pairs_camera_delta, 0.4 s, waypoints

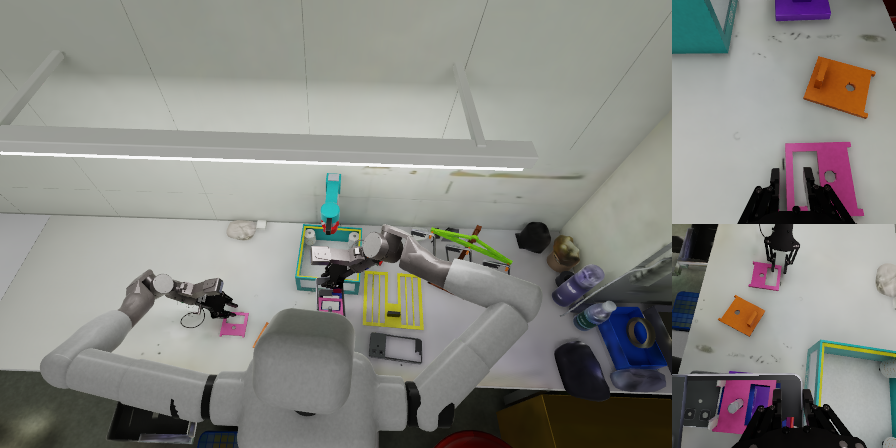R -33 169 1097, -59 44 68, -6 -86 50, 22. L -351 293 1243, 70 43 57, -5 82 -57, 25. Camera 1235, 1 -57 -82

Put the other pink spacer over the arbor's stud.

R: position x=+2 y=+16 z=+34 rotation rx=-2.6 ry=+6.1 rz=+1.0 grip=-22 | L: position x=+0 y=+0 z=+0 rotation rx=+0.1 ry=+0.0 rz=+0.1 grip=+1
